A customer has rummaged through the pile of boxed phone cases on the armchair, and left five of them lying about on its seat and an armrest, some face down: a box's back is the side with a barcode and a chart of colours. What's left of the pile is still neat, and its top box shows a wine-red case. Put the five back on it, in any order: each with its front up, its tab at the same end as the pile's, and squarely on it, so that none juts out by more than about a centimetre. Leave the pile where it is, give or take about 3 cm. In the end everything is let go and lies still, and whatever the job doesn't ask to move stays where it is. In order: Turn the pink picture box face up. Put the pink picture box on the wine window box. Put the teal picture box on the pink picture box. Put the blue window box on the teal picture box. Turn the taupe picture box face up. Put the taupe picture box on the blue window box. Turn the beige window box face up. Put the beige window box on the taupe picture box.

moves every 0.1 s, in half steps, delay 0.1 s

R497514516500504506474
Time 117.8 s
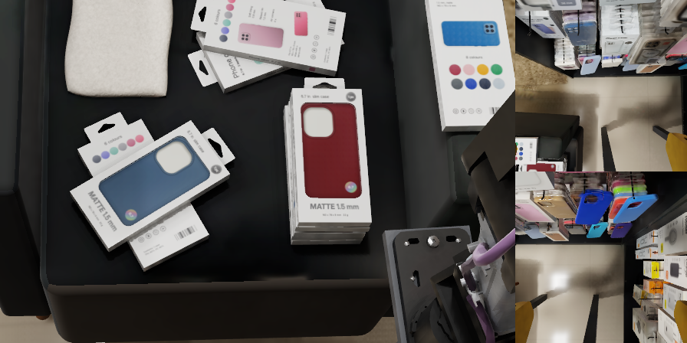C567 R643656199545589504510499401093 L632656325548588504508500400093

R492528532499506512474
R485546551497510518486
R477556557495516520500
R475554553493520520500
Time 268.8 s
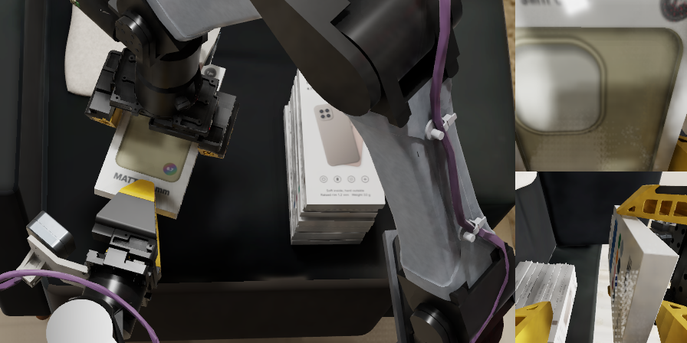C567 R497754348527504596495400505066 L500753365498600498596502473085

R502484500508502506500 L557518565500490492490
R502488500506502504500 L574524546501484490490
R502498498 L588526540501480490490
L571526526500484492490
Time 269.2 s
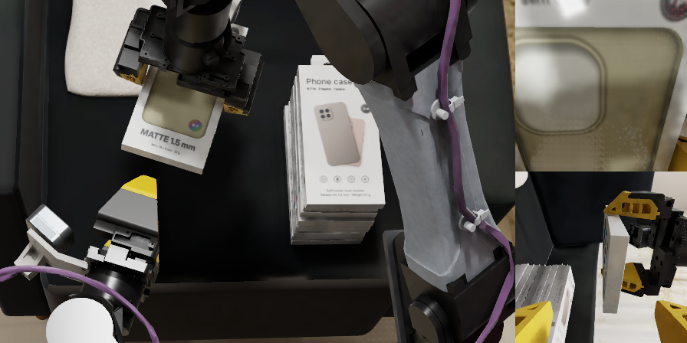C567 R497752349528501596499400502066 L507753378496600499597503474085

L576532510500482492490
R500504498 L578534504502478492490
R500506498 L590534505504476494490
R500506498 L571524514508482496490
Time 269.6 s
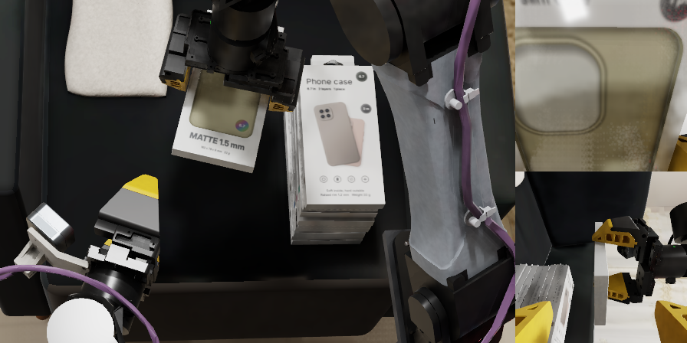C567 R497751349529501596500400501066 L519757378499600495598500482085

R500506498 L569520518510482499490
R500506498 L567516519514478499490
R500506498 L579518514514476499490
R500506500 L565510517514480499490
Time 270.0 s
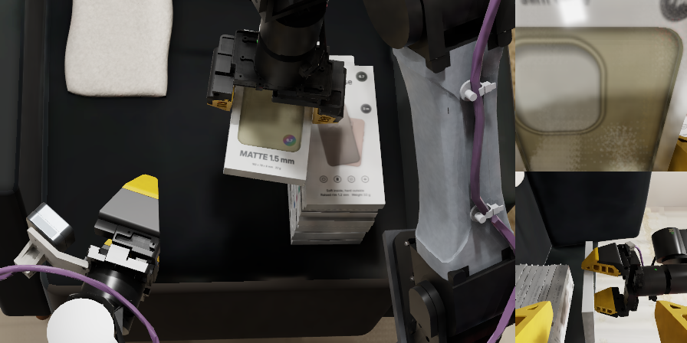C567 R497751349529501596500400501066 L529761377499600493599500488085

R500506500 L565508523516480499490
R500504500 L561508529518480499490
L563512525516482499490
L559510523516486497490
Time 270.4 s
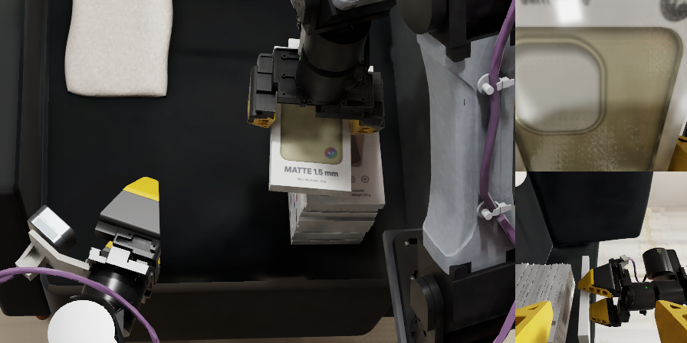C567 R497752349529501596500400501067 L541765375499600492600501497085

L543516524514488497490
L531520522514490495490
L527524519512492495490
L525528511508496492490
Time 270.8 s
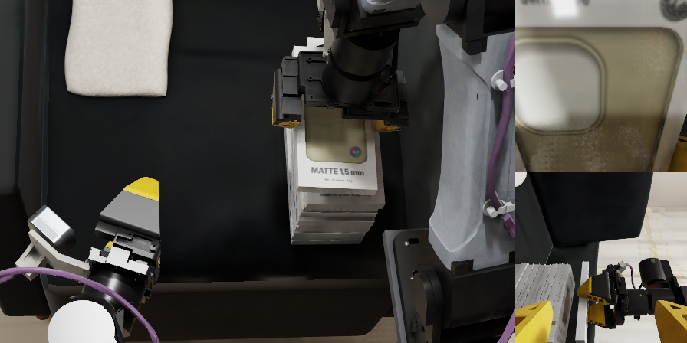C567 R497752349529501596500400501067 L546766376497600496600503501085

L526530503504498492490
L522532501504498492490
L520532501504500492490
L518532501504500492490
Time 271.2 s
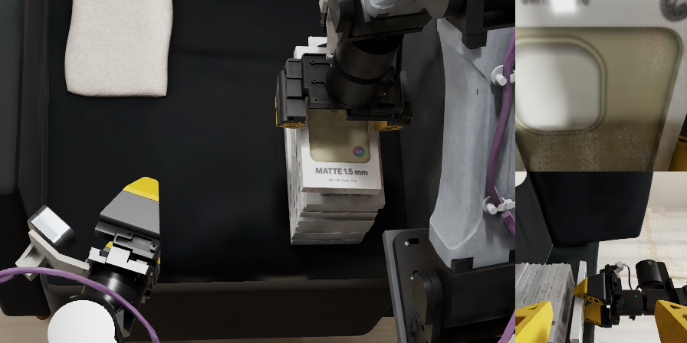C567 R497752349529501596499400501067 L547768377497600497600503503085

L518532501502500492490
L518526503502500492490
L518520503504502492490
L516516507504502492490
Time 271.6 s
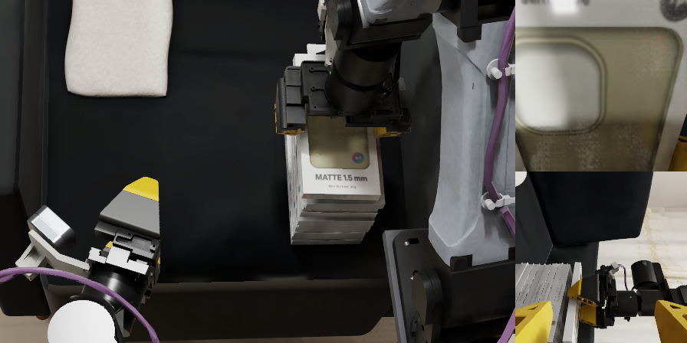C567 R497752349529501596499400501067 L547771376497600497600503504085

L516514507504502492490
L516514505504502492490
L516514505504502492490
L516512503504502492490
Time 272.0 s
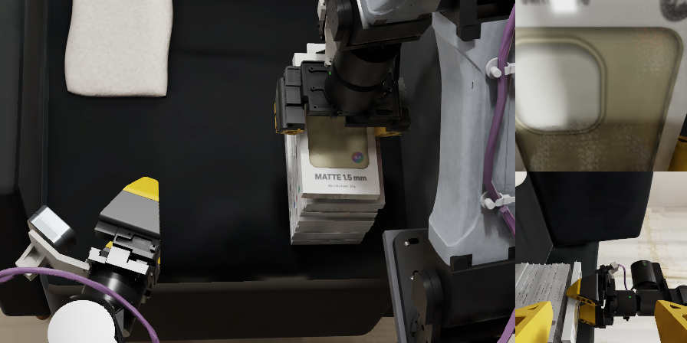C567 R497752349529501596499400501067 L548772377497600498600503504085

L514508501502502494490
L510504501
L506502498
L502500498
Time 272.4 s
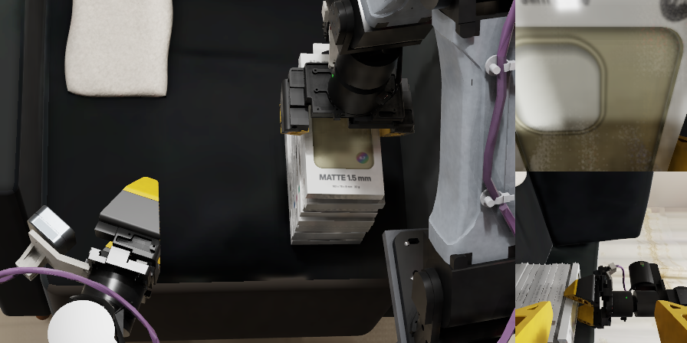C567 R497752349529501596499400501067 L549773378500600499600500503085

hold
hold
hold
L498500498498500500514
L498500498498500500509
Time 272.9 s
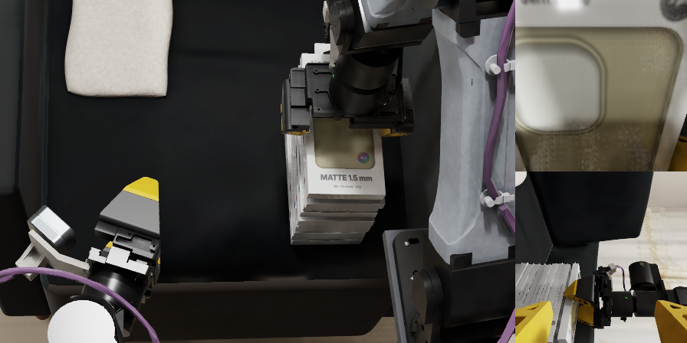C567 R497752349529501596499400501067 L550773378500600499600500503085

L498500498498500500507
hold
hold
hold
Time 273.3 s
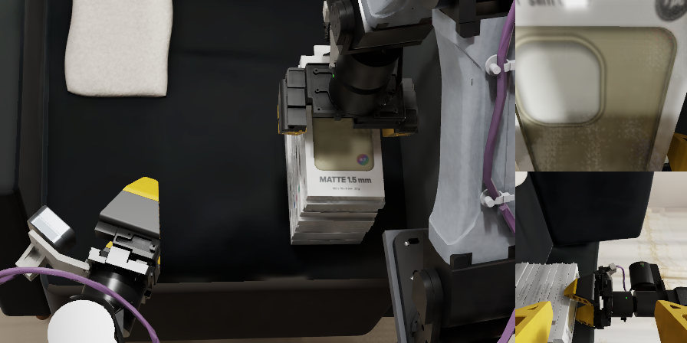C567 R497752349529501596499400501067 L550773378500600499600500503092

L495482514506500500500
L492466532512500503500
L495450524512500503500
L495434516510500503500
L496408496506500502500
L499394474498500500500
L502392460492500500500
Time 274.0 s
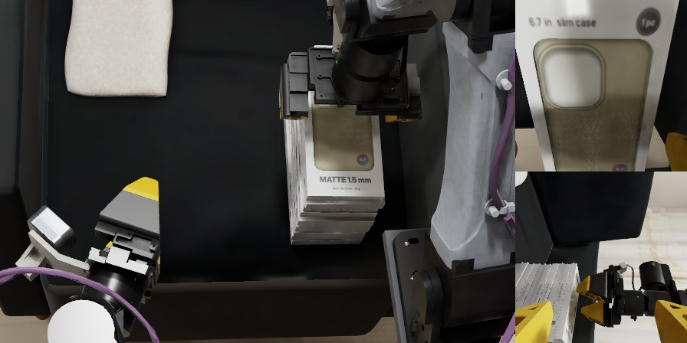C567 R497752349529501596499400502067 L549765379499600503600501503092

L502398454490500499500
L502432458490500499500
L500462464492500500500
L499482474492500500500
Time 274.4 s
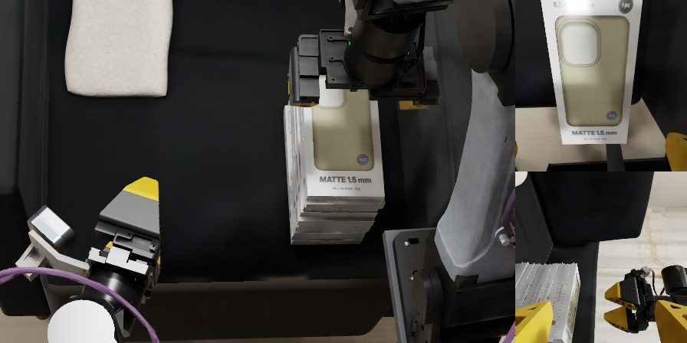C567 R497752349529501596499400502067 L550752376500600502600500503092

L497486482
L494486492
L494486496
L494486500
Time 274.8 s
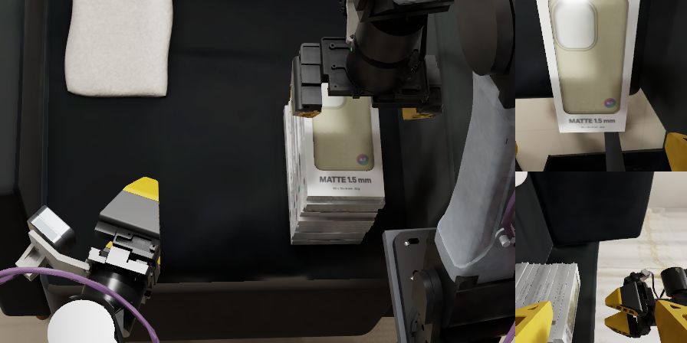C567 R497752349529501596499400502067 L550752373500600497600500503092

L494488502
L496494500
hold
hold
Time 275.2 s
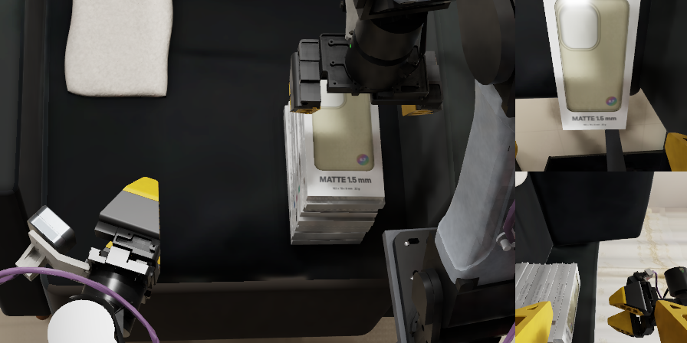C567 R497752349529501596499400502067 L550750373500600499600500503092

hold
hold
hold
hold
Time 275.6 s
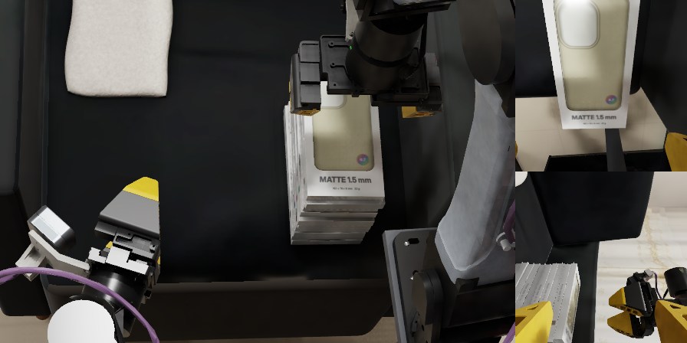C567 R497752349529501596499400502067 L550750373500600498600500503092

hold
hold
hold
hold
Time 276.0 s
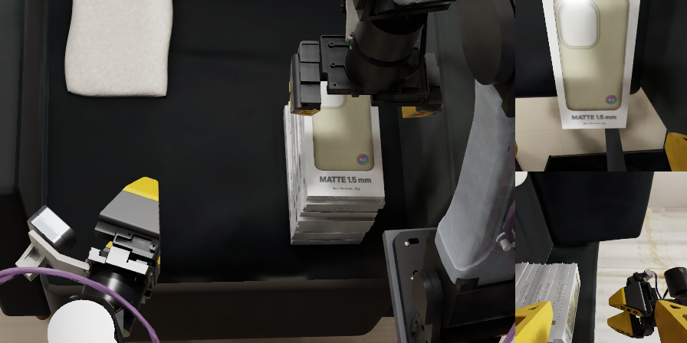C567 R497752349529501596499400502067 L550750373500600498600500503092

hold
hold
hold
hold
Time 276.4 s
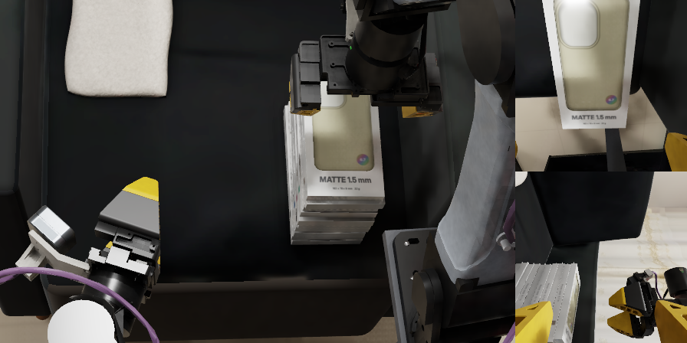C567 R497752349529501596499400502067 L550750373500600498600500503092

done
